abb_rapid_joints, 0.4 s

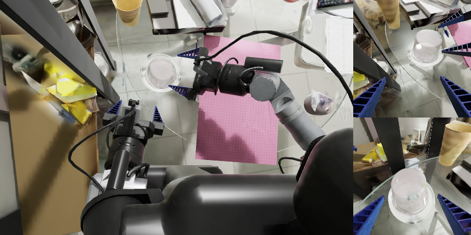R joints -25 -21 35 -88 -71 43 -148, 366 92 84, 24 86 -45, 96 -26 1, 103. L joints 49 18 -13 -141 11 29 93, 244 209 114, 80 -14 -58, -16 -99 2, 103. Camera 139 194 880, 9 -13 -99, 1 -99 13
T_ROB_R: MoveAbsJ [-24.7,-20.5,35.2,-87.8,-71.2,42.7,-148.0], vmax, fine, tool0;
T_ROB_R: g_MoveTo 103.4;
T_ROB_L: MoveAbsJ [48.6,17.6,-12.8,-141.1,10.7,28.8,92.8], vmax, fine, tool0;
T_ROB_L: g_MoveTo 103.4;

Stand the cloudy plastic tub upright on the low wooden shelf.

T_ROB_R: MoveAbsJ [-30.7,-15.7,40.8,-76.8,-73.7,36.4,-150.0], vmax, fine, tool0;
